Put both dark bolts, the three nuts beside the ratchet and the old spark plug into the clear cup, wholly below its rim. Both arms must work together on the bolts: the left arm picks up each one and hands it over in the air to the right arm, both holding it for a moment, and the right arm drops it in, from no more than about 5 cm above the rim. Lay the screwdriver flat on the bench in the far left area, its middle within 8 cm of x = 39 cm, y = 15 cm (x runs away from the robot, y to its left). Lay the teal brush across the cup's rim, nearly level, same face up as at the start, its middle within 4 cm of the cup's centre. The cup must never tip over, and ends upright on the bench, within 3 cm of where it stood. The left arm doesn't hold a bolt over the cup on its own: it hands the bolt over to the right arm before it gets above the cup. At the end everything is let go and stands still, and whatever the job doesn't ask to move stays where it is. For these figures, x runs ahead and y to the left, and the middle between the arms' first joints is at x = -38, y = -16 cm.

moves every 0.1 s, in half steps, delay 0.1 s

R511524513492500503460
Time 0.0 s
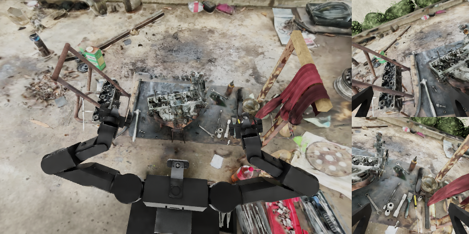C557 R584702377507539592596473504100e642711299 L434696390506532594594530483099e365711323

R521550528484502504460
R527550526482506506460
R529552529480506506465
R531558533480502506481
R540572538476506506495
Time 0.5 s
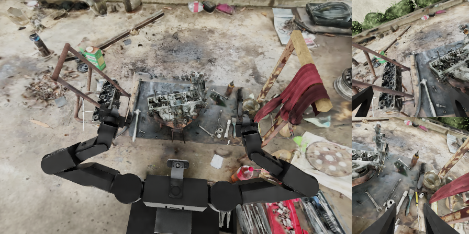C557 R587710382506546589597475507031e642713298 L434696390506532594594530483099e365711323

R544572536476508506500
R536570539476506506500
R540572536475508508500
R538572539477506508500e499496508
R538572539476506506500e499496512
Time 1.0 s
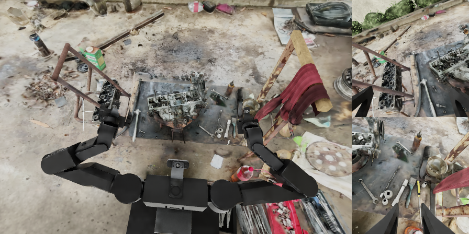C557 R594725390505561579598481508029e642714298 L434696390506532594594530483099e365711323

R539566534476506506500
R536554539483506508500
R536564541478506506500
R528578540474504506500
R530574539476504506500
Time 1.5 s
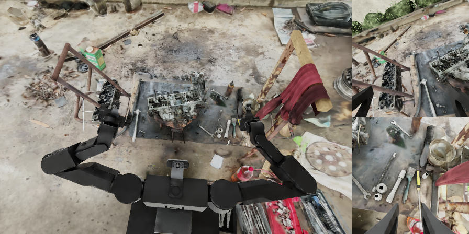C557 R602740398505573568599486508029e642714302 L434696390506532594594530483099e365711323

R532574537476504506500
R532572539479506508500
R530574539479504508500
R532576539476504506500
R534574537476506506500
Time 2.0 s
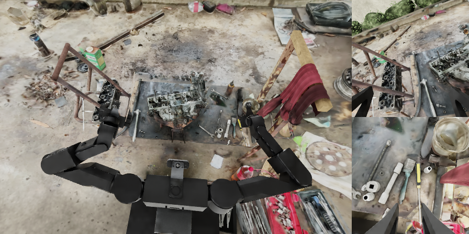C557 R609754407502584555599492509029e641716310 L434696390506532594594530483099e365711323

R532574537478506506500
R531576535478506506500
R531576531478506506500
R527574528482506504500
R520568522484504504500
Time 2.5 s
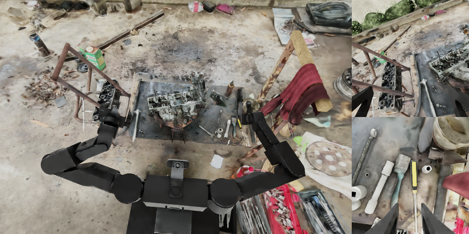C557 R615767415499590543600497508029e638719320 L434696390506532594594530483099e365711323

R514562517486502503500
R509542511492504501500
R505538506494502501500
R498538504
R498542502
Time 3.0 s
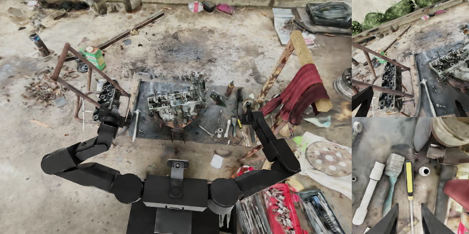C557 R618777419499593537600499506029e636721325 L434696390506532594594530483099e365711323

R496538500
R498532502
R498532502
R496532502
R496532500
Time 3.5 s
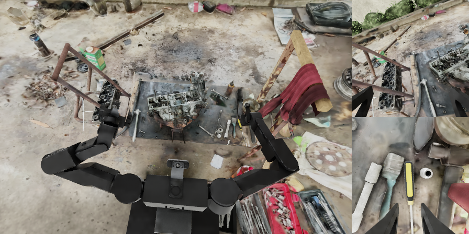C557 R618782420499593536600499506029e636723327 L434696390506532594594530483099e365711323

R496528500
R498524498
R498520498
R498516498
R498516498
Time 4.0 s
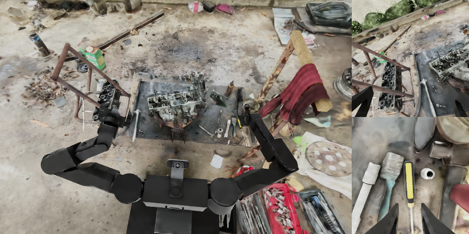C557 R618784420498593536600499506029e636724327 L434696390506532594594530483099e365711323

R498516498
R496514498
R498508500
hold
hold
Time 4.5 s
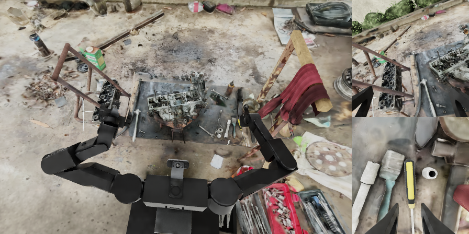C557 R618786420498594535600499506029e635724328 L434696390506532594594530483099e365711323

hold
hold
R498510504
R499522506
R499532506
R501532506498498500500
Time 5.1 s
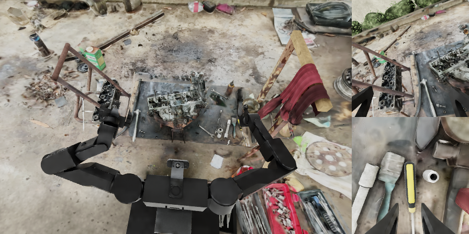C557 R617788421498594535600500506029e635725329 L434696390506532594594530483099e365711323

R503530508
R503528508
R502518504
R502514502
R502514502
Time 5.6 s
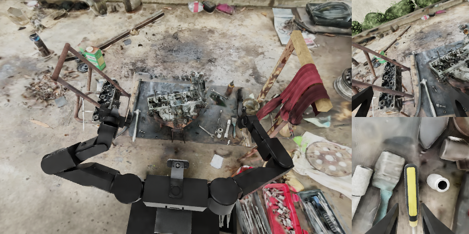C557 R617795422497594534600500507029e633728332 L434696390506532594594530483099e365711323

R502518502
R502514500
R502512502
R502512504
R502516502
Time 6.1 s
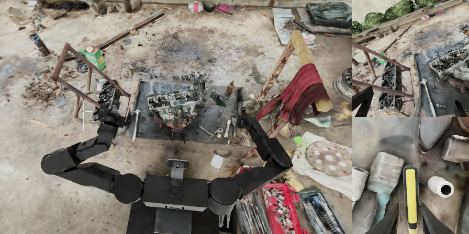C557 R617798423497594535600500507029e633729333 L434696390506532594594530483099e365711323

R502510500
R502504500
hold
hold
hold
R502500500500498500471
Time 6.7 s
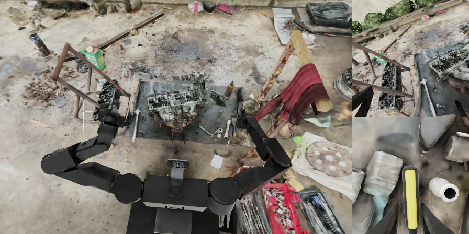C557 R617800423497594534600500507029e632730333 L434696390506532594594530483099e365711323

R500500500500500500471
R502500500500502500483
R498500500500498500483
R498498500500498500483
hold
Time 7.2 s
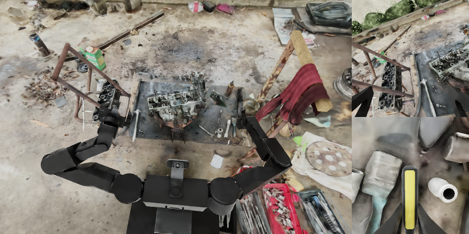C557 R618800423497594534600500507018e632730333 L434696390506532594594530483099e365711323

hold
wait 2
R504470498 L509520505505502508467
R508440495 L515538511509504513467
R506436497 L517552506501506514480
R490422497506492501490 L515554505501504514500
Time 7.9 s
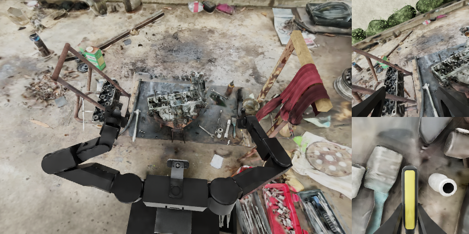C557 R618797421498595531600500508018e633729333 L435698392507527596592536483065e365712324

R473420487504484502490 L513550507507504515500
R463412487506480501490 L521568508502506518500
R448422485506478501490 L519566506504504518500
R438434482504474502490 L523566508504508518500
R434444478502472502490 L523566508502508518500
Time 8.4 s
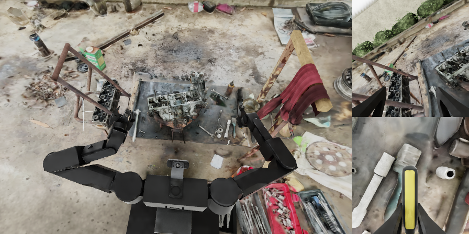C557 R613786418495595530598499518018e635724329 L438707394506519598586548486064e366713325

R434444480504472504490 L521564506502506518500
R435444476504472504490 L527564506504508518500
R440446478504474502490 L529564505502508516500
R438444478504472502490 L533562505501508514500
R434442478504472504490 L534556503504510516500
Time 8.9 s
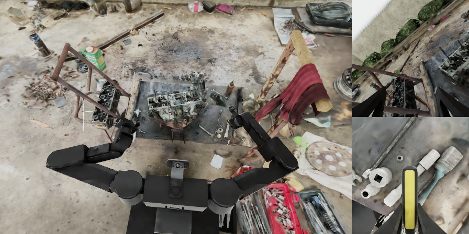C557 R596779410487596523590502543018e635721328 L443719397508510599576564488064e367717331

R434444480504472504490 L533558505502508516500
R434446478504472502490e495468507 L528554503504506516500
R428446479504470502490e491464511 L530556503504506516500
R427450477504470500490 L526554504504504516500
R427460473500470500490 L530554503502504516500
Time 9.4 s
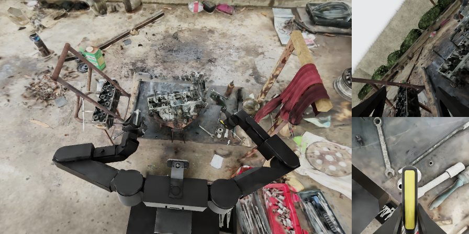C557 R582770405480596520579503561018e634717330 L451728396513501599566575490064e370723339

R429460469500468500490 L532548501504506516500
R429456477502470502490 L532548499504506516500
R429454475502470502490e482456522 L532544495505504516500
R427456475502470502490e478450524 L537546492504504516500
R435456474504472498490 L537544492504506516500
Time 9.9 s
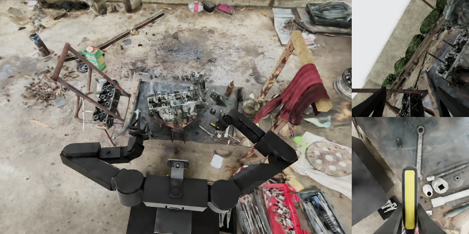C557 R566764398476596511562507578018e631713335 L458736394517495598554584495064e375730347

R431466472500470500490 L539540490505506516500
R429468471500468500490 L537540488506504518500
R431464476502472500490e469452531 L541540488504506516500
R429464477502470502490e463444532 L541534484505506516500
R434466478502468498490 L544534480508506517500
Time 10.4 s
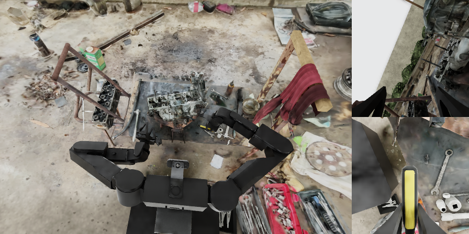C557 R550758393473596503543509590018e624706343 L467742391523489597541591501064e381738355

R436476478500472498490 L544534480505506514500
R432480482500472500490 L544534480503506514500
R428478485500472500490e445454539 L546530478508506517500e530554515
R431478490502474500490e441446536 L544528478507506515500e529558509
R438480498502476498490 L544526476507506511500
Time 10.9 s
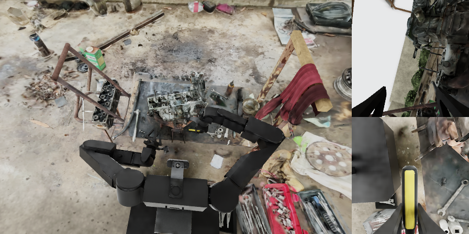C557 R533756387473596493518512598018e614700353 L478748385529485594526596507064e388747361

R436484500500476500490 L552522473512508517500
R448490503500482500490 L544524478505506514500
R450490501500484502490e448470525 L548530475505506516500e536564501
R452490503498484502490e448466521 L557530470512506521500e542574498
R473490509502492496490 L538524478503504508500
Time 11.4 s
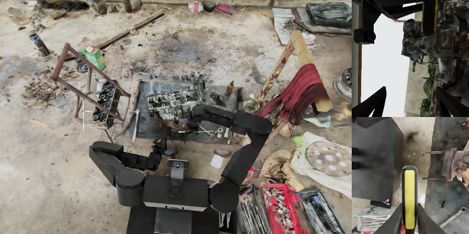C557 R519755385474596487500513599018e602695361 L487752380536480591512598517064e396756364

R473484509504494500490 L544510500505506506500
R482484506502494502490 L547512514507502511500e537532509
R487484509e480472498 L546508514505502508500e534540501
R490486505e482468496 L528498521
R501486508 L519502526
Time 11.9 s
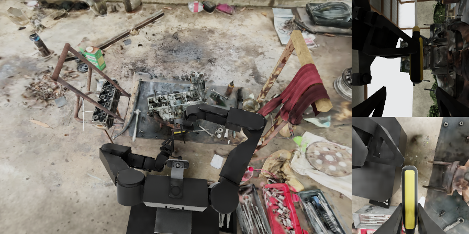C557 R513756385475595483492515599018e594692365 L499754378542478588505597522064e405767365

R501484508 L523496530
R501488506 L516494521e510518495
R500488504 L512490519e505520489
R500486504e493476493 L508498517
R500488504e491476493 L513504515
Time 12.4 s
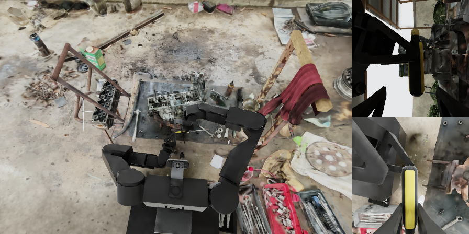C557 R513755385476596484492514599018e593689364 L502753383541478589505597522064e407769365

R501492506 L514500517
L509500513e507516493
L509498513e507518491
L509502513
L511504511
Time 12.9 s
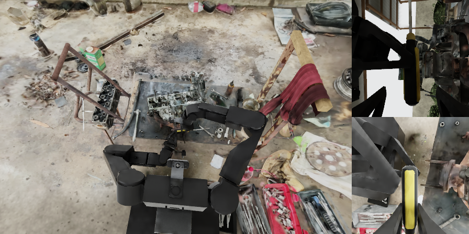C557 R513754386476596486493513599018e592687363 L504753386541478588505597522064e409771365

L507504507
L505502506
L503502506
L502502504
L502502504
L502502504
L502502504
hold
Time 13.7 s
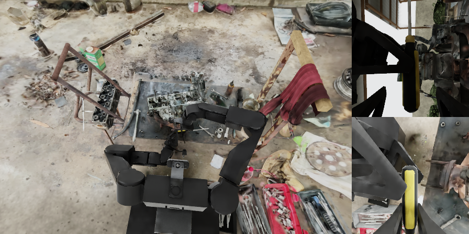C557 R513754386476596485493513599018e592687364 L505753387541478589505597522064e410771365

hold
hold
hold
L502502500500500500460
L500502500500500500460
L500500498500500500460
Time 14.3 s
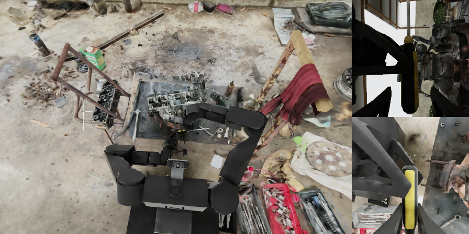C557 R513754386476596485493513599018e592686363 L505753387541478589505598522041e410771365

L500500498500500502470
L500502498500500502479
L500502498500500502479
L500502498500500500479
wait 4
R502500500500498500525
R500500500500498500525
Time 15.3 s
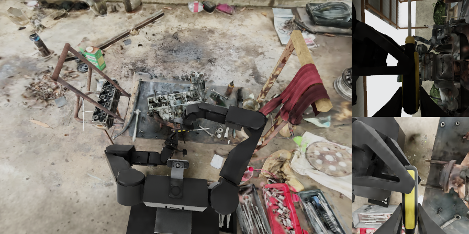C557 R513754386476596485492513599019e592686363 L506753387541478589505597522021e410772365

R500500500500500500521
hold
hold
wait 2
R512480499 L474504484
R522458498500502500500 L451510469
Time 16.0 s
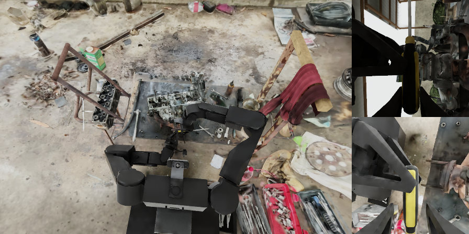C557 R513753385476596484492514599042e592686363 L505753387540478589505597522021e409772364

R522458504 L451516469
R535474507504514498500 L446506477489498495490
R543486506502522496500 L436494486485496485490
R546488498502520496500 L429496489483494488490
R547500491500522496500e531478463 L426490499483488486490e439482450
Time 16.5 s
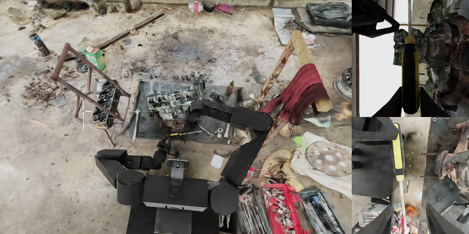C557 R518746387476596488500512599042e596682359 L494756382539482590509598515021e399770358

R549512489497524494500e529480465 L428482503478488480490e443478451
R541512488499516494500 L446484501487492485490
R537510488498518496500 L442480503489492487490
R543514490497524494500 L434486504478490482490
R537510488498516496500 L444482503489490489490
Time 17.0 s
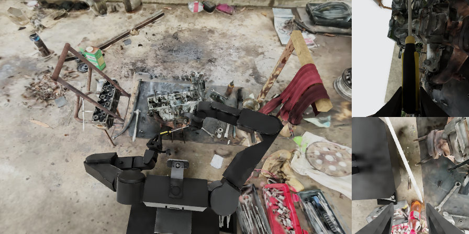C557 R527746388478597494520511597042e601678352 L480756384530495595522598498021e387766348

R539510486500518496500 L446482501487492487490
R543512490499526494500 L438486504478492480490
R535510487498516496500 L442480503489490491490
R537510488498518496500e532516481 L446482505487490489490
R545514490497526494500e536518478 L447486509478492478490
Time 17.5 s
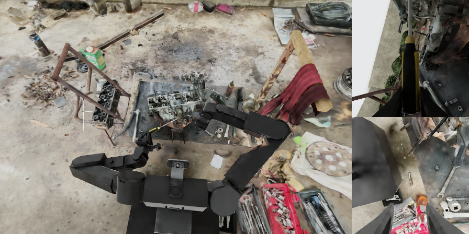C557 R537747389482598499542508590042e607677346 L464755386520511597536591482021e375752339

R551516487498528496500 L426478521480486482490
R549518487497528494500 L430478525480484484490
R547518488499528494500 L441472534484484481490
R551518487499528494500e536520475 L441476540484486481490
R553520487497530494500e538526476 L442480550482484484490
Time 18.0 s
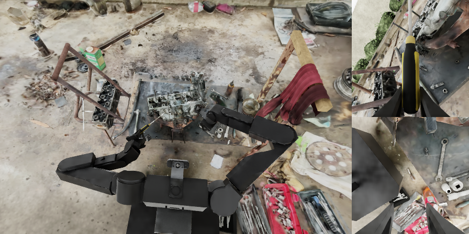C557 R548749390487599505566505575042e613678340 L451756390517534592556574462021e368738330

R545522488498528498500 L439482558482480484490
R541530486496526498500 L452478567484482481490
R543534488496528496500 L452484567480482482490
R547536488494530497500 L457482576484480481490
R545536488494530497500e527532489 L461486580482480482490
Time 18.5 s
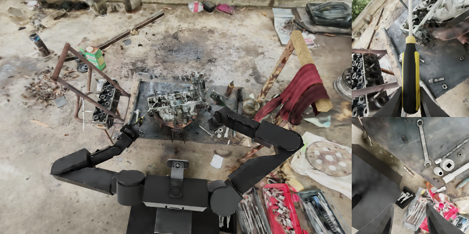C557 R560751391492599509585502553042e619681335 L441757402514554583573551454021e366731328

R545536488496530496500e527538491 L478494582480484478490
R537544486494528501500 L480494588482484478490
R519530486496514500500 L484490562491488485490
R521530488496516500500 L486488564491486487490
R531538487494524501500 L488496567482486482490
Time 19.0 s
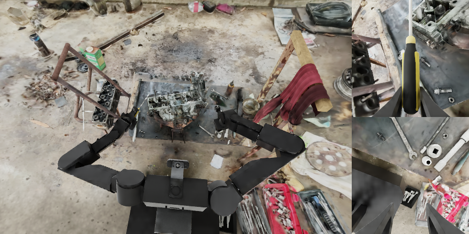C557 R569755391497599510595500530042e623686334 L436761417514568572584530455021e369735335

R525536486494516501500 L494488565490490483490
R525542484492518501500 L488490565489488485490
R531544487492526501500e518538502 L487496570480486482490
R525542484490520501500e518540500 L494490565491488485490
R523540490494518503500 L492494563489488485490
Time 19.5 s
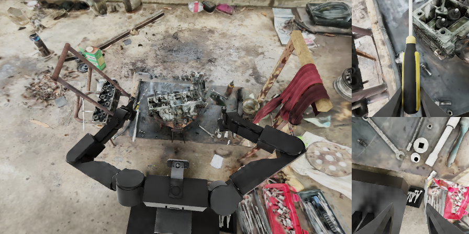C557 R576761391499600508599500510042e625689333 L436764430518577561590511459021e374739344

R526532498498522500500 L489500569482488482490
R524532494496520502500 L490492569488488483490e526490544
R526534494494520503500 L494498565489488485490e528486544
R528534497496524502500 L486510568485488487490
R528534497496524502500e516538498 L493518575483488486490
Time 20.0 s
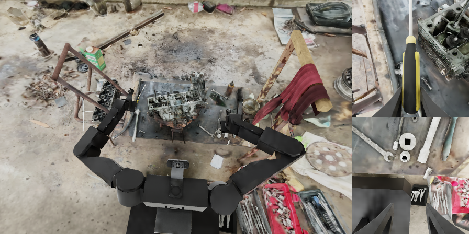C557 R581766391501600507600499494042e627693333 L435766443525582551594494465021e381740354

R529536493494522503500e518542496 L501526570485490487490
R530538495496522502500 L501526570489490489490
R530536497496524502500 L499530570489490491490
R520526496496516502500 L500516546493494493490e531484533
R522530496496516502500 L502520542498494496490e527486528
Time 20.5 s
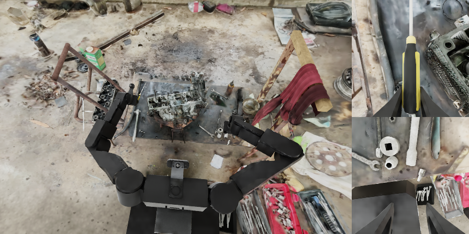C557 R587772392502600506597500476042e629699334 L437776458530586541594480472021e392742365

R528536495496522502500 L496530547
R531544493494526503500 L505544554
R523532492496516500500 L509526533
R518536494496512500500e512544497 L505524530
R520546496498514502500e514552499 L499526534
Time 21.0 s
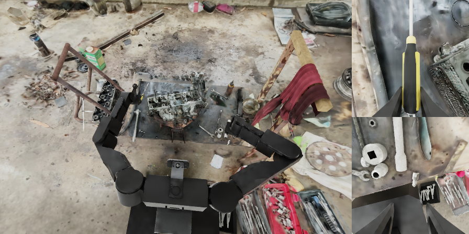C557 R591777392502600506593500463042e630703334 L439786466531586540594479473021e400743372

R519558490494516505500 L501534534
R519536488494512501500 L508516523
R511526493498506500500 L502508518
R505530493 L496508516
R505536487494502503500 L500512516
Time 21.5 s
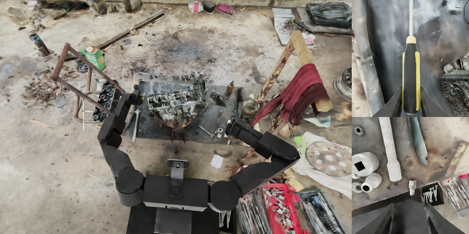C557 R593783393503600506590500457042e631710335 L440794470531586541594479474021e405744375

R507532489494502503500 L505510514
R507526493e506528495 L505508512
R505526491e506530495 L501506510
R505528489 L499506508
R507524489 L501508508
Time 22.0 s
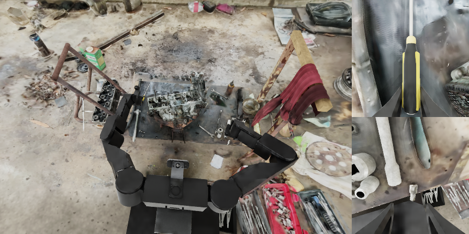C557 R593787393502600505590500457042e631714335 L440798472531586541594479474021e408745377

R507522491 L503508508
R507520491 L503504506
R507516491 L502498504
R507512491 L503498506
R507512491 L503498506
